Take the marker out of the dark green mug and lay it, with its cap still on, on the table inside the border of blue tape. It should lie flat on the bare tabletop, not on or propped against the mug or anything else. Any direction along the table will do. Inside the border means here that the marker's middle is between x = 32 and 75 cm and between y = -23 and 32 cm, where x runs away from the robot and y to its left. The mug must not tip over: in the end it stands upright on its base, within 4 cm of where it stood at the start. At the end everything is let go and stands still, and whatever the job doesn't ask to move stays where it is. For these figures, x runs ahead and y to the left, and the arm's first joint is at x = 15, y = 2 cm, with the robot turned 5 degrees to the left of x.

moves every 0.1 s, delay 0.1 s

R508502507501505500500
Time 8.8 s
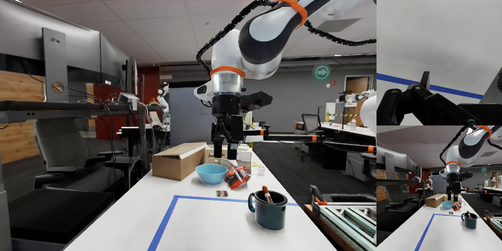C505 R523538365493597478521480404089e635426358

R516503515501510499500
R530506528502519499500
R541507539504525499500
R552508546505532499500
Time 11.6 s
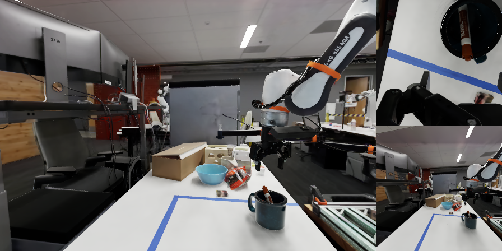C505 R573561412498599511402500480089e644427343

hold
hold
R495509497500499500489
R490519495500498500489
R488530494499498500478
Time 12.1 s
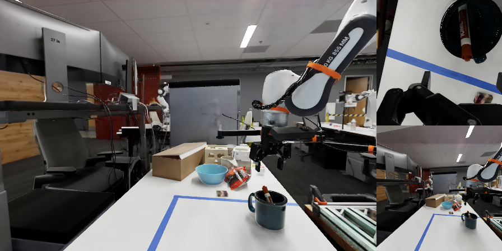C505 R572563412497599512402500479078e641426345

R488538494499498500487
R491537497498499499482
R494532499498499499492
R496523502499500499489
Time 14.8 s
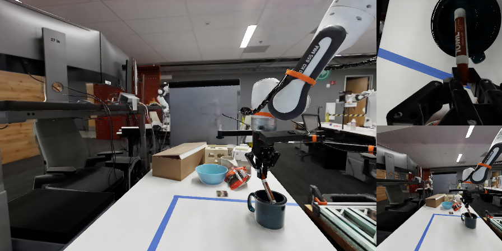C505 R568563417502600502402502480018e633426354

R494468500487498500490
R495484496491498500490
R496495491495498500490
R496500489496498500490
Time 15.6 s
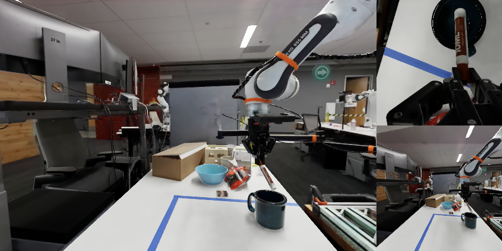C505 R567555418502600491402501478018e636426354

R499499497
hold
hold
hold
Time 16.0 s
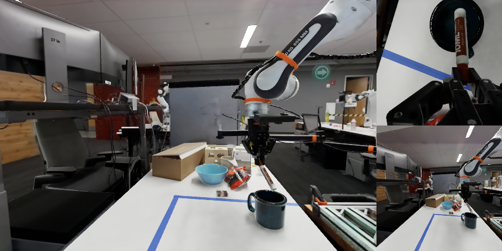C505 R567555418502600491402500478018e636426354

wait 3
R491500493495500499490
R482501487491500498490
R471506482486499497490
R463512481484499495490
R461518482483499494490
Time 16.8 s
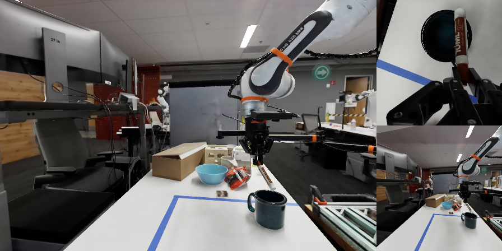C505 R561554411503598479402498478018e632426356

R460526484484500494490
R460530485485500494490
R461533485485500494490
R471527491489499495490
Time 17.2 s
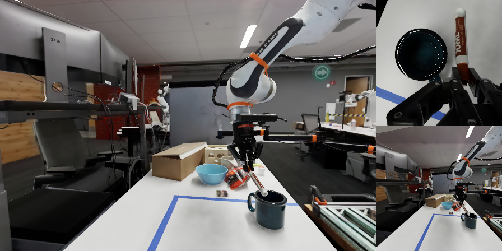C505 R550559404506593464402498478018e620428364

R472529490490499495490
R471531488489499495490
R467534484488500495490
R474529489491500496490
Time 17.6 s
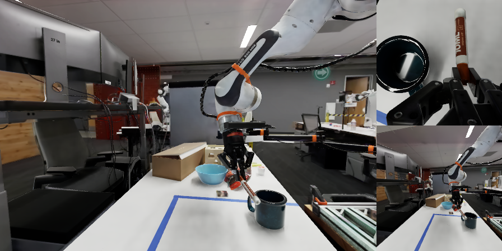C505 R542566399509588454402498478018e608432370

R475534490492500496490
R475538489491500496490
R473541486490500496490
R478535490492500496490
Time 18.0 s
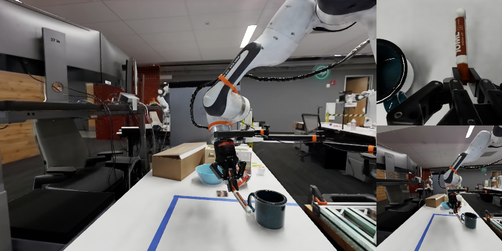C505 R536572395511584447402499478018e599437374

R479539490493499496490
R480542491494500497490
R480543490494500497490
R484539491494500497490
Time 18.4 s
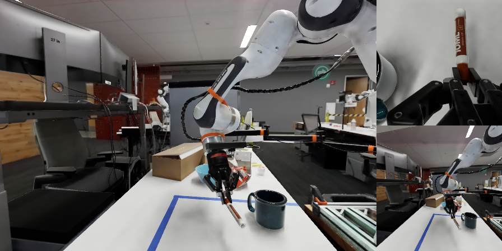C505 R530583392513580441403499478018e589445379

R487537493496500498490
R490533495497500498490
R492529497
R493526497
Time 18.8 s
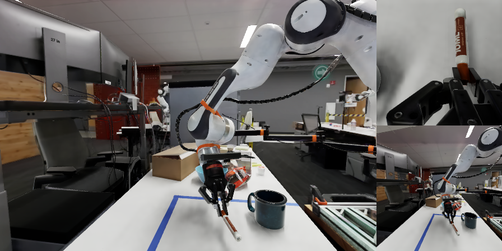C505 R527590390514578439403500477018e583451382

R494523498
R495520498
R496519498
R496520498
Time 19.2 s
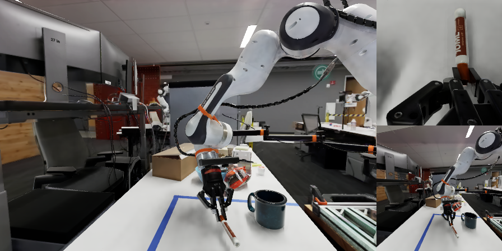C505 R526593390515577438403500477018e580453383

R497521499
R497522499
R497520499
R497517499
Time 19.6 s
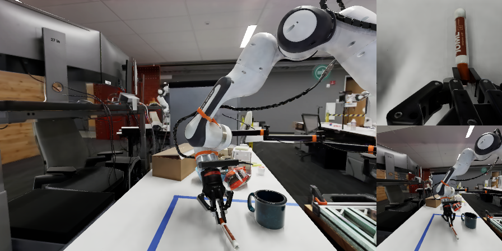C505 R526595389515577438403500477018e579455383

R497514499
R497513499
R498511499
R499508500
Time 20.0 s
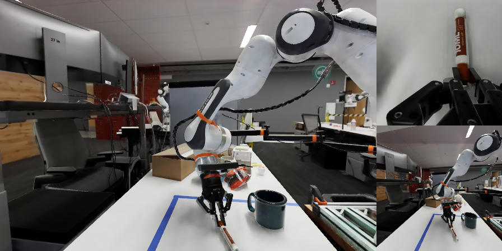C505 R526598389515577438403500476018e578456384

R500504500
hold
hold
R500499501501501500540
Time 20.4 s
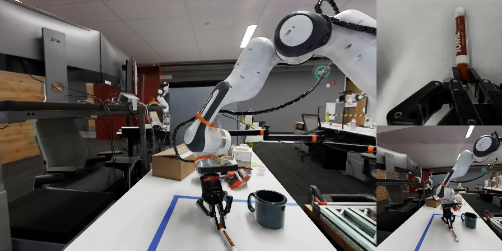C505 R526599389515577438403500477018e578457384

R500498501501501500540
R500497500501501500540
R501496499500500499540
R502488498500500499540
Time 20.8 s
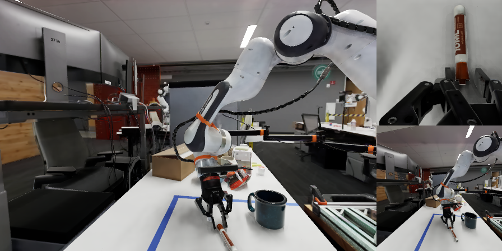C505 R525600390514578439403500477042e578457384

R502480498500500499540
R502462498500500499533
R504445497499500499523
R506434496499499499514
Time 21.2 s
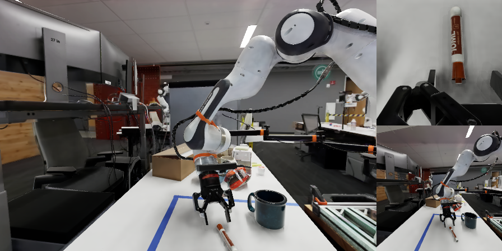C505 R523595390513578439402500479084e580454383

R510430497499498499505
R515441497
R518454497500498497500
R519472496500498497500
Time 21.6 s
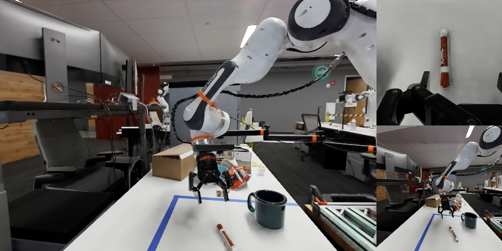C505 R521578390511578438402497479089e586447380

R519485496500498496500
R518492496500498496500
R517494497500498496500
R516493497500498497500
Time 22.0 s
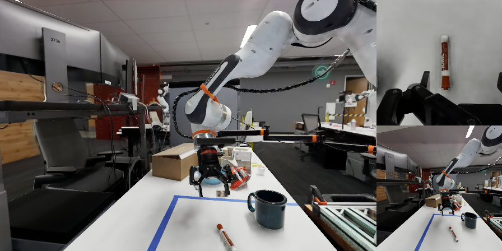C505 R522576390511578438402498480089e588445379

R515492498500498497500
R512492498500498498500
R508493498
R504496498
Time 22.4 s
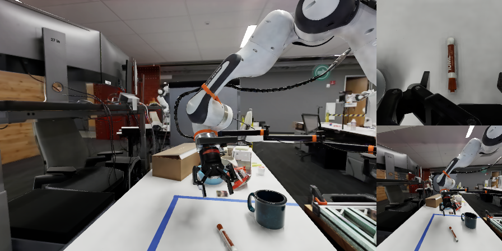C505 R525575390514578438402500478089e589444378

R501498498
hold
hold
R499502501
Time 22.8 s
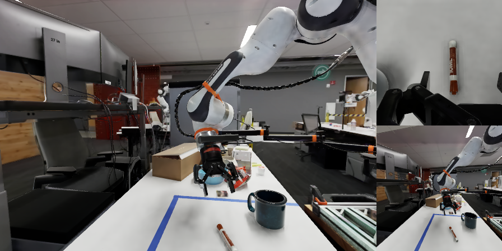C505 R526574389514578439403500478089e589443377

R499502502
R499502501
R499502501
R499502501
R499502501
R499502501
R499502501
R499502501
R499502501
R498501501
R498501501
R498500501
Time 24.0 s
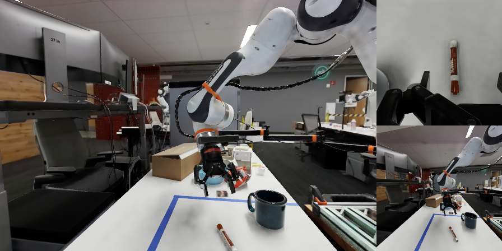C505 R526574389515578439403501478089e589443378

R498500501
R498500501
hold
hold
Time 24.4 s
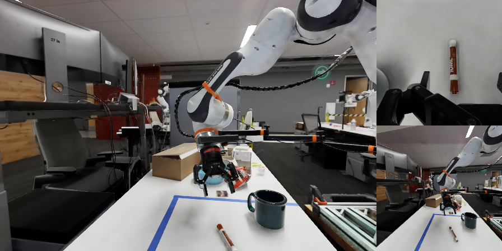C505 R526574389514578439403501478089e589444378

done
